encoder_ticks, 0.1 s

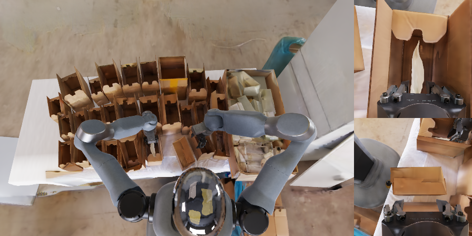R joints -124 -65 76 107 54 -20 -39, 364 -25 242, -11 23 -97, 90 44 0, 67. L joints 152 46 -82 -91 12 -24 54, 375 244 65, -19 1 -98, -27 96 6, 34. Camera 4 54 1440, 39 3 -92, 7 -100 0
636,1312,2907,3269,2666,1822,1604,67,3777,2573,1118,1014,2181,1774,2666,34

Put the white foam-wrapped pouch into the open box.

636,1312,2907,3269,2666,1822,1604,66,3721,2525,1114,921,2189,1817,2696,35
